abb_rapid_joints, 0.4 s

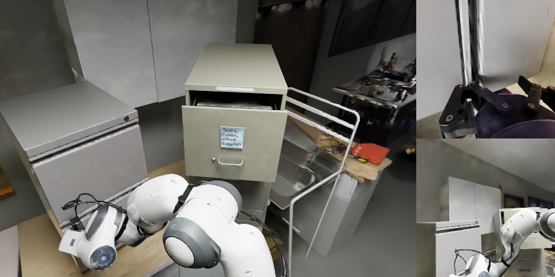R joints 6 19 19 -114 -126 159 41, 663 302 275, 85 14 -51, -50 -7 -86, 88. Camera -144 264 1116, 69 -49 -54, -58 -82 0
MoveAbsJ [6.5,19.0,18.9,-114.4,-126.2,159.5,40.9], vmax, fine, tool0;
g_MoveTo 87.6;

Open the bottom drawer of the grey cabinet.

MoveAbsJ [6.9,21.3,18.3,-112.1,-124.3,159.4,38.0], vmax, fine, tool0;
